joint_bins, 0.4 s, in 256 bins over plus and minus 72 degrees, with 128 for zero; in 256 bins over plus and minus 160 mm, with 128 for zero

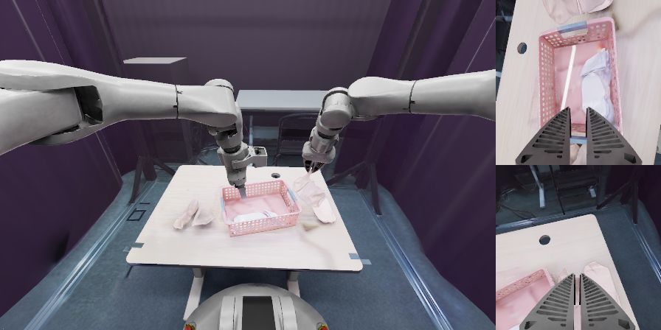R joints 30 -46 -112 -90 151 -19 -57, 536 -219 189, 46 -7 -89, -26 -96 -6, 8. L joints -24 30 101 -98 -50 66 -27, 441 46 149, 27 -11 -96, -95 -15 -26, 28. Base. Camera -121 25 641, 84 1 -55, 1 -100 0

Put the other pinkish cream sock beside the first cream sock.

117 131 123 135 120 139 138 0 133 116 127 138 128 129 131 59 128 128 128
